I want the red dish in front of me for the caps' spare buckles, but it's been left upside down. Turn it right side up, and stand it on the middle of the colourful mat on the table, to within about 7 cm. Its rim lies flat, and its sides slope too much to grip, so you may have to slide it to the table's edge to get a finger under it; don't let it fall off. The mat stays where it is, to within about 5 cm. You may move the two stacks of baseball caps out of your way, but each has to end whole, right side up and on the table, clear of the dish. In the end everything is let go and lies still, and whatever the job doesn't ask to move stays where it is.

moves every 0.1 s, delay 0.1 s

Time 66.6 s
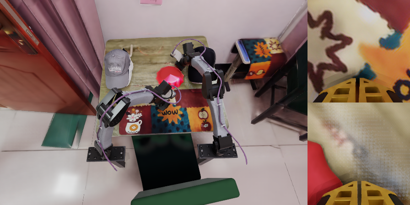C562 R538736452464580548563482576000 L516736370533592519564493423000

R496492482 L494508511502497500500
R494492482 L494508511502497500500
R492492484 L494508511502497500500
R492492488 L494508511502497500500
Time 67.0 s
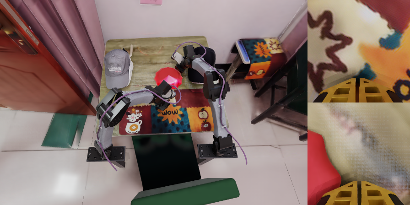C562 R539737447465580548563483576000 L516736370533592519564493423000

R492492488 L494508511502497500500
R492492488 L494508511502497500500
R492492486 L494508511502497500500
R492492485 L494508511502497500500
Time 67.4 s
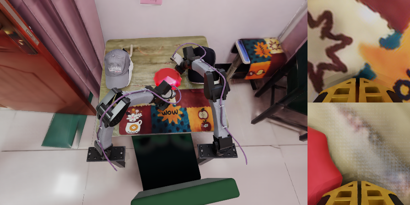C562 R538737445465580548563483576000 L516736370533592519564493423000

R492492488 L494508511502497500500
R493492492 L494508511502497500500
R494492494 L494508511502497500500
R495492495 L494508511502497500500
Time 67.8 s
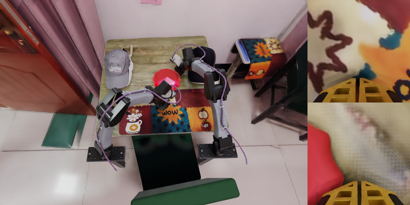C562 R537737443465580548563483576000 L516736370533592519564493423000

R495492495 L494508511502497500500
R495492495 L494508511502497500500
R495492496 L494508511502497500500
R496492499 L494508511502497500500
R498492502 L494508511502497500500
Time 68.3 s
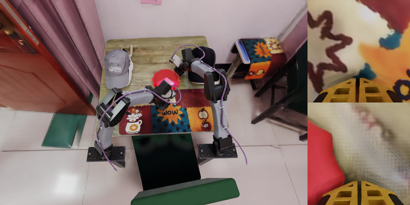C562 R536737441464581547563483576000 L516736370533592519564493423000

R501492503 L494508511502497500500
R501493504 L494508511502497500500
R501494503 L494508511502497500500
R501496503 L494508511502497500500
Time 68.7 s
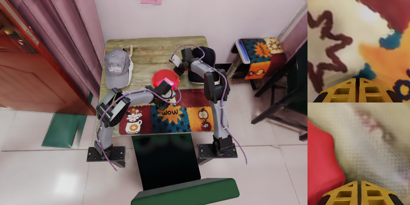C562 R536735441464580548563483576000 L516736370533592519564493423000

R501498502 L494508511502497500500
R502499502 L494508511502497500500
R502500502 L494508511502497500500
L494508511502497500500
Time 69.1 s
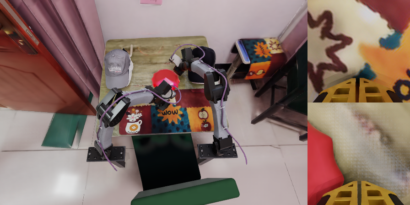C562 R535735441464580548563482576000 L516736370533592519564493423000

L494508511502497500500
R496500497 L494505510502497500500
R490500494 L494502510502497500500
R483500489 L494501510502497500500
R474500484 L494501510502497500500
R468500481 L494500510502497500500
R468500481 L494500510502497500500
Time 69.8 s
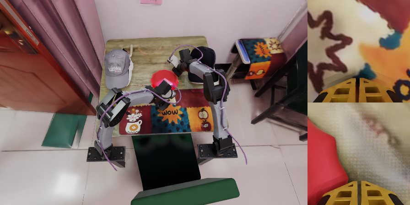C562 R531735439465580549563482576000 L516736370533592519564493423000

R477501486 L494500510502497500500
R483501489 L494500510502497500500
R486501490 L494500510502497500500
R486502490 L494500510502497500500
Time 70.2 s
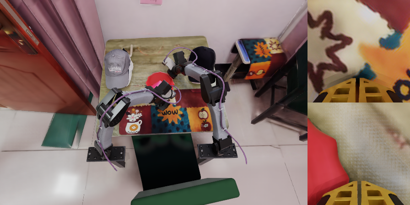C562 R524734434464579549563482576000 L516736370533592519564493423000

R486502490 L494500510502497500500
R487503490 L494499510502497500500
R489504491 L494499510502497500500
R490504491 L494499510502497500500
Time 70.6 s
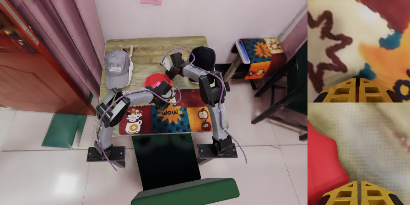C562 R520734433464579549563482576000 L516736370533592519564493423000

R489503491 L494499510502497500500
R489503490 L494499510502497500500
R491503492 L494499510502497500500
R493504494 L494499510502497500500
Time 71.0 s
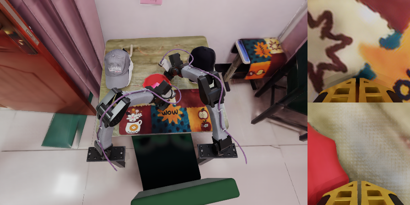C562 R518734431464579549563482575000 L516736370533592519564493423000

R496504495 L494499510502497500500
R497504496 L494499510502497500500
R497504496 L494499510502497500500
R497504496 L494499510502497500500
R497504496 L494499510502497500500
R497504496 L494499510502497500500
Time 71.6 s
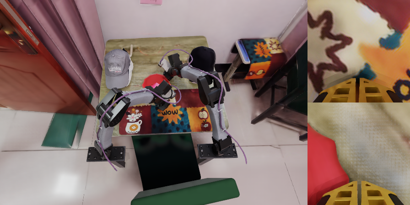C562 R517734431464579549563482575000 L516736370533592519564493423000

R498503497 L494499510502497500500
R500503498 L494499510502497500500
R501503499 L494499510502497500500
R501502499 L494499510502497500500
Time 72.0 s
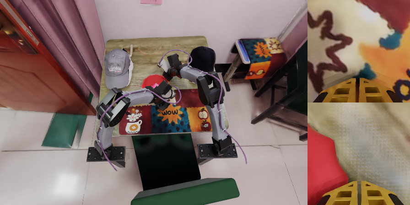C562 R516734430464579549563482576000 L516736370533592519564493423000

R501502500 L494499510502497500500
L494499510502497500500
L494499510502497500500
R510487497502499498514 L492482510503494500514
R520473495504498497508 L489466510504492499509
R534455490507496495510 L482445515506487499518
R542440490511494494500 L474424527509481498511
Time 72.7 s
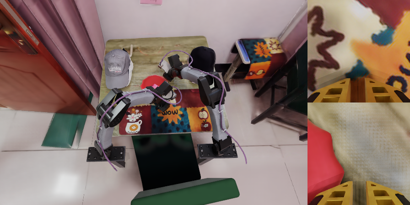C562 R518732427465580549562481576010 L515736367531594515563492423013

R536452495509496495513 L481424535513482495523
R523474499505497496510 L492430542518485492516
R522492492503496494506 L486439553520484492508
R518506490500496494500 L485450552519485493500
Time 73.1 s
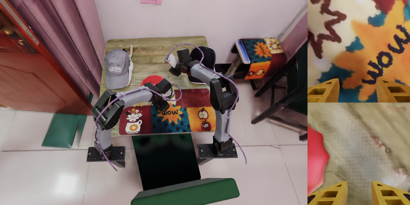C562 R528716426465575556560471575023 L511728364526596511568490428036

R515503492500497495500 L489451553520486492500
R520486495505497496500 L486445560522484492500
R519485497505497497500 L489445557522486491500
R516486499505498498500 L491446555522487491500
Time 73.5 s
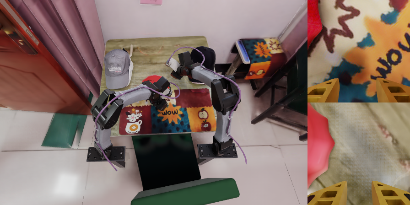C562 R531718421467577554557471577023 L508727366524596512572491431036

R520482499507497497500 L485444560523484492500
R516489498506497497500 L487444556523485492500
R513490499505497498500 L489445555523486491500
R506489506505498499500 L491448550522488492500
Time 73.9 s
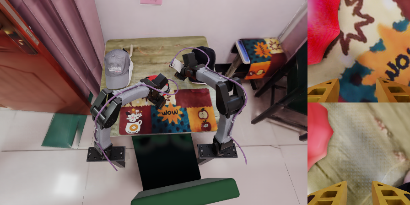C562 R536716419468577555555467577023 L506726370523596515575492434036

R506490505505498499500 L492447549522488492500
R506491504504498499510 L492447549522489492516
R506491504504498500510 L493447549522489491516
R517485498507497498506 L485443559523485491508
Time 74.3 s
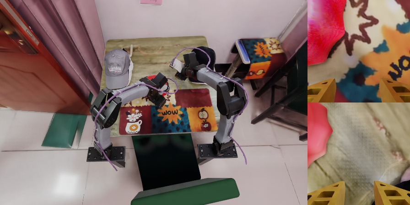C562 R537715419468576556554466577032 L505725371523596516576492435052

R516486498506498498500 L485443558523485491500
R513487500506498499500 L487444556523486492500
R505488506505498500500 L491447549523488492500
R514488498506496498500 L485444556524486493500
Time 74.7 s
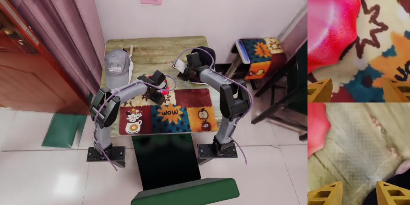C562 R540713417469575558553463576033 L503724375523596518578493438052

R515490497506497498500 L485444556523486493500
R512489499505497499500 L486444555523486493500
R504488505505497500500 L488448549522488493500
R512485499507496499500 L481446556523485493500
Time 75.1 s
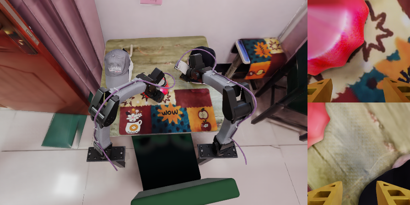C562 R543712415470575559552461576033 L502722378523595520580493440052

R512486498507496499500 L482447555523486493500
R510487499506497499500 L483447554523486493500
R506486503506496500500 L485448551523487494500
R503487489508495498515 L487449563524484494514
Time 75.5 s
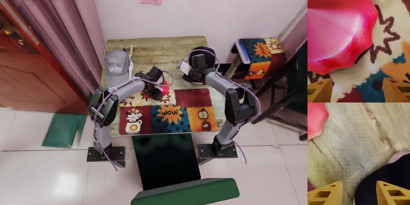C562 R546710413470574561550458575033 L500721380522595522582494443052

R503489489507495498515 L487449562523484494514
R502488493507496499508 L487453559522485494507
R501484491510495497500 L483462563521483496500
R502486477512494495500 L483467573521481497500
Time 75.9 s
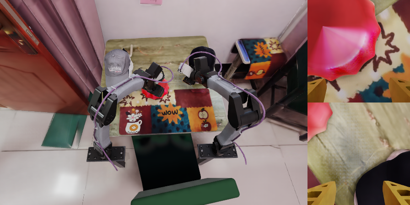C562 R548708408470571563548454575048 L500717386523593527584495447065

R501488479510494495500 L483465570521482496500
R498485493510496497500 L482463559521484496500
R498487505508497498500 L482460550520486496500
R497492491509496495515 L487461562522484496512
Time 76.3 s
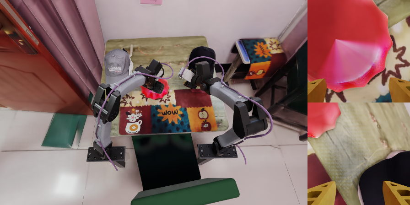C562 R548706401469569566543449574048 L500719392521593529587496452065

R497493489508496495515 L487461562522485496512
R495489478511495494508 L487465572522482496506
R496487490510497496500 L483464563521483497500
R496488481511496495500 L485463572522481496500
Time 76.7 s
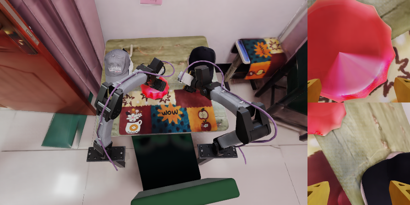C562 R547705395469567568539443573063 L502719398520593532589497455076

R497489491509497496500 L482461562521483497500
R498491492508498496500 L482461560521484497500
R494491487510497495511 L481463565521483497512
R495494489508498496511 L481462561521484497512
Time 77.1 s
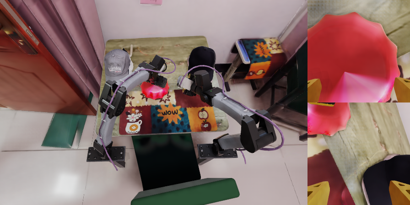C562 R545703390469563571535438570065 L503720404518592535592497460079

R491494480510496495506 L481464570521482497506
R495491491509499496500 L478463560520483498500
R492493482510498495500 L480462569521481497500
R495492491509499496500 L477461558520483498500
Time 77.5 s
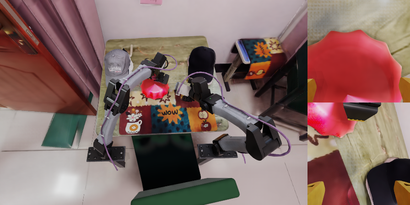C562 R542703382468561573529433568073 L505722412516591538593498465088

R497493493508499497500 L477461556520484497500
R493494490509500496507 L475468556519484498505
R485497479510498495507 L477473565520484498505
R480498471511497495500 L477478570520483498500
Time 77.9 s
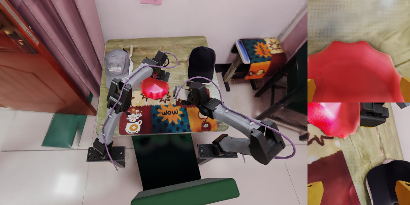C562 R539703376468558575524428565078 L506723417515590541595499469091

R487496480510500497500 L475477563519484498500
R491494487510503498507 L473475557519485498500
R493493490509504499507 L473471553519486498500
R492494490508503499500 L475468553520487498500
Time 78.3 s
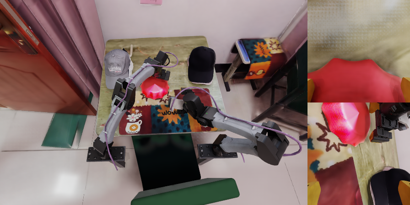C562 R533705366466555577515423562085 L506730424513590541596499472092

R494494492507503500500 L476468553520488498500
R496494495506504501500 L475468551520488498500
R497494497506504501500 L475467549519488497500
R497494498505504501500 L476466549519489497500
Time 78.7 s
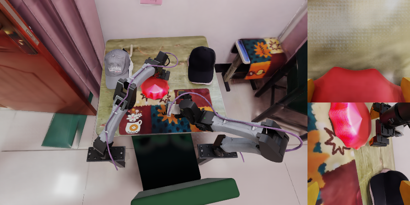C562 R530705362467552579512420558087 L506733426512590542596500473092

R497495498505503501500 L477465550520489497500
R497496498504503501500 L478465550520489497500
R497497497504503501500 L478464550520489497500
R498497499504503501500 L478463549520489497500
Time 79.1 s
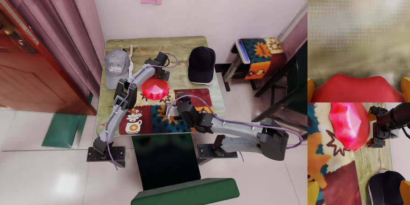C562 R528705359467550580512418556087 L506735427511590541596500474092

R499497501503503501500 L477461548520489497500
R501497504502503501500 L476459547520489497500
R500497504502503502500 L477458547520489497500
R500497504502502502500 L477458547520489497500
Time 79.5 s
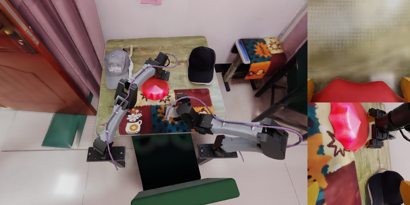C562 R528705358467549581512417555087 L506736427511590541596500474092

R500497504502502501500 L477458547520489497500
R500498503 L479462543519490497500
R500499503 L487468534517492497500
L498472524514496497500
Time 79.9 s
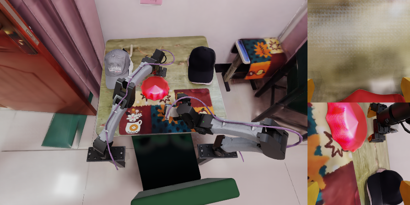C562 R528704359468547582513417553087 L500732434508587548598502480092

L507475515511499497500
L507479510508500497500
L507481507506500497500
L506484504504501497500
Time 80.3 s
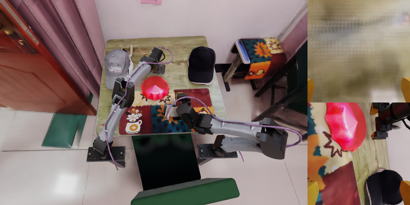C562 R528704359468547582514416553087 L498730439507584554599503484092

L505486501503501498500
L505487500502501498500
L504492499
L502499498
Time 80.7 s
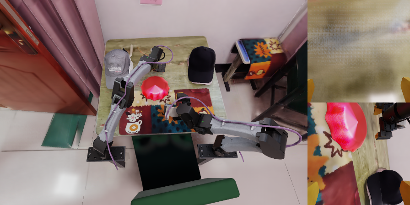C562 R528704359468547582513416553087 L499726440508581558599501484092

L500504498
L500505498
L500505498
L500505498
L500505498
L500505499
L499505499
L499505499
L499505499
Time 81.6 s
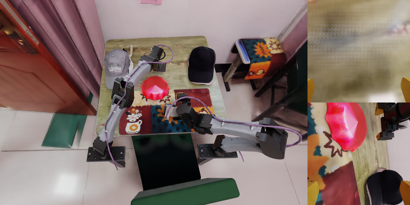C562 R528704359468547582513416553087 L500725440509581558599501483092

L499504499
L499504499
R492503487502497499500 L498505493
R484507475504494498500 L497507486497500501500
R485508475504495498500 L497506486497500501500
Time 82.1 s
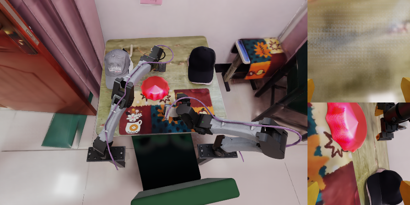C562 R526704357467547582512416553087 L500727439509582556599501483092

R488511473505496498500 L499497487500500500500
R490513472506497499500 L502489488501500499500
R486515466507496499500 L502487485
R492512476506498500500 L504487490503499498500
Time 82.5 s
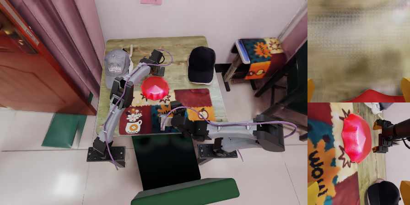C562 R518706347460544580503413549087 L497731433506585552599502484092

R493510478506499500500 L502491487502499498500
R491509475507499501500 L501494485501499498500
R486513467507497500500 L499496480500499499500
R492511476505499500500 L501493486
